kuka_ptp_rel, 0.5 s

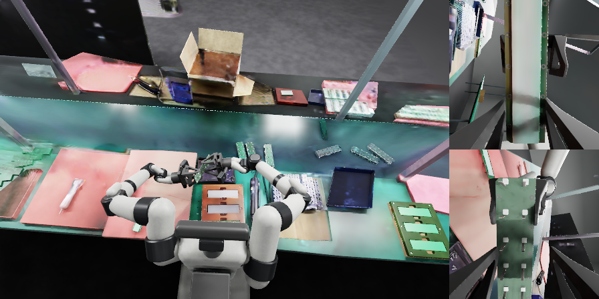R joints -42 33 -57 -83 -34 -52 -7, 414 71 226, -5 96 -26, 27 26 93, 61. L joints -35 51 -56 -77 109 69 -65, 373 96 220, 9 -97 23, 29 25 92, 44. Camera -154 -23 1235, 56 0 -83, 4 -100 3

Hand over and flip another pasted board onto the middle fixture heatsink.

R: PTP_REL {A1 0.12, A2 -1.93, A3 0.24, A4 1.09, A5 -0.17, A6 -0.76, A7 -0.25}
R: GRIP(60.4)
L: PTP_REL {A1 0.27, A2 -0.06, A3 0.11, A4 0.09, A5 -0.49, A6 -0.08, A7 -0.24}
L: GRIP(32.6)
